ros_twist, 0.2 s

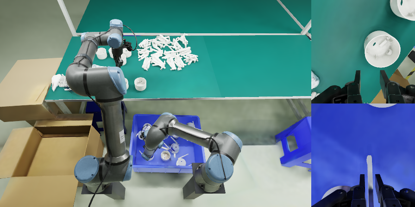R 428 49 46, 0 0 -100, 60 -80 0, 17. L 719 257 868, -14 12 -98, -86 -50 7, 30. Camera -199 -3 1726, 57 -1 -82, -1 -100 1

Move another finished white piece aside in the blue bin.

right_twist: {linear: {x: 0.000, y: 0.000, z: -0.001}, angular: {x: 0.00, y: 0.00, z: 0.00}}
right_gripper: {position: 0.028}
left_twist: {linear: {x: 0.000, y: 0.000, z: 0.000}, angular: {x: 0.00, y: 0.00, z: 0.00}}
left_gripper: {position: 0.030}
